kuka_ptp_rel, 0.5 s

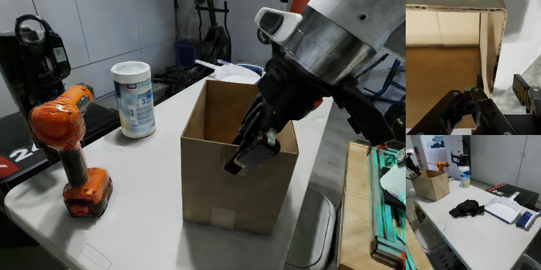R joints -10 -3 63 -124 -22 143 49, 398 472 198, 41 13 -90, -32 95 -1, 42. Camera 305 753 434, 39 -73 -56, -87 -49 3

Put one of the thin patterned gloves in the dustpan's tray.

PTP_REL {A1 4.03, A2 -10.14, A3 -8.46, A4 5.27, A5 18.08, A6 -10.86, A7 -15.95}
